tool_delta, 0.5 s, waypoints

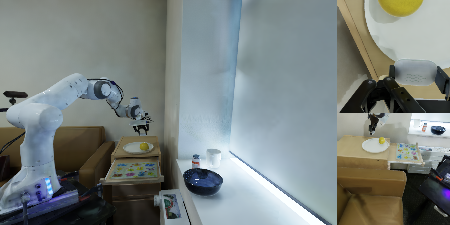R -232 382 1454, 13 94 31, -99 10 12, 60. Camera 506, 0 13 99, 100 0 0

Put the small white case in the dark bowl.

R675371403498504499460
